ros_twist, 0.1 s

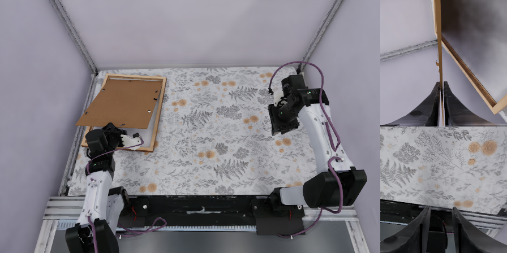R 245 -291 204, 25 5 -97, 19 -98 0, 30. L 297 359 155, 91 -10 -40, -40 3 -92, 3. Camera -158 19 959, 49 2 -87, 1 -100 -2

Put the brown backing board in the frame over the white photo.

right_twist: {linear: {x: 0.000, y: 0.000, z: 0.000}, angular: {x: 0.00, y: 0.00, z: 0.00}}
right_gripper: {position: 0.030}
left_twist: {linear: {x: 0.001, y: -0.003, z: -0.006}, angular: {x: 0.00, y: 0.02, z: 0.03}}
left_gripper: {position: 0.000}
